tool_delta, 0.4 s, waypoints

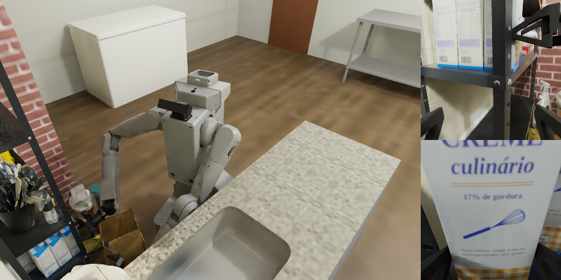R -705 1322 900, -61 10 -78, -79 1 62, 82. L -552 1410 787, -94 -21 28, 28 1 96, 89. Base. Camera 1402, 0 61 80, 100 0 0

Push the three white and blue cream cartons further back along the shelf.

R500508479499501499499 L500500500500499500501 B500500500
